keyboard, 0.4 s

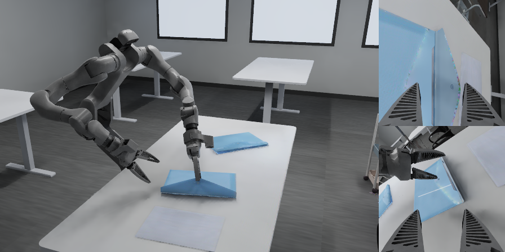R -170 750 1448, 74 66 15, -30 52 -80, 102. L 42 775 1400, 12 75 -65, -11 -64 -76, 101. Camera 838, 0 34 94, 100 0 0

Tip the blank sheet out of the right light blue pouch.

R> x2 L> x1
